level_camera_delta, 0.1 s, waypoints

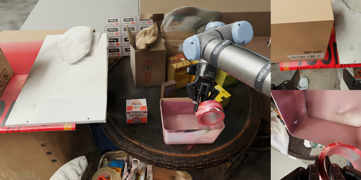R 221 668 529, -23 67 -71, 94 34 2, 18. L -535 396 381, -3 87 49, 100 3 1, 88. Camera 848, -2 73 69, 100 2 0

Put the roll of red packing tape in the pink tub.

R501523501499500500482
